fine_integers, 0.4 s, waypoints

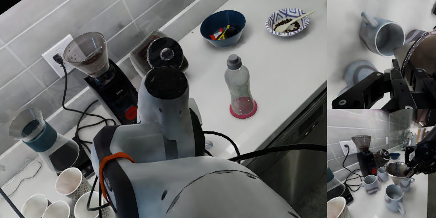R 342 335 198, 13 43 -89, 25 86 45, 15. Camera -1 -1 846, 54 39 -75, 23 -92 -31
34201,33540,19755,4223,29635,7058,1479

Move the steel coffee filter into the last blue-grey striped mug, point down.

33461,34366,16157,3084,29871,7540,0
